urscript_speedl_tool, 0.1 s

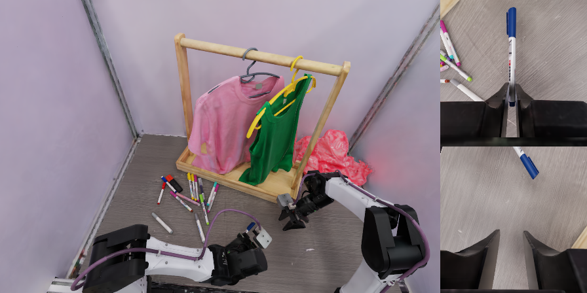R 240 777 346, -74 64 -19, -23 1 97, 32. L 67 796 277, 31 63 71, 65 41 -64, 9. Camera 864, 1 73 69, 100 -1 0

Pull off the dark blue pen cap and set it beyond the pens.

speedl(in_tool([0.032, 0.004, 0.059, 0.19, 0.00, -0.16]), a=5) # right
rq_move(165) # right
speedl(in_tool([-0.005, 0.032, -0.024, -0.08, 0.06, 0.22]), a=5) # left
rq_move(255) # left
